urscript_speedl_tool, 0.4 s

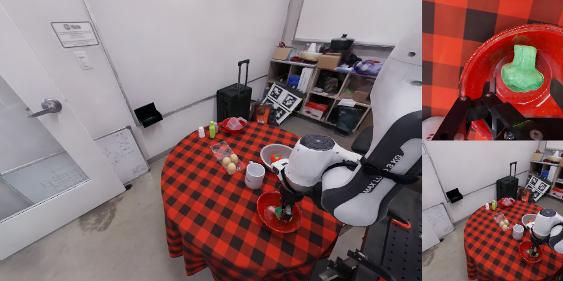R 244 589 297, -1 100 1, -38 1 -92, 65. Camera 642, -3 63 78, 100 5 0

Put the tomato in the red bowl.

speedl(in_tool([-0.042, -0.235, -0.083, -0.01, 0.01, 0.87]), a=5)
rq_move(64)
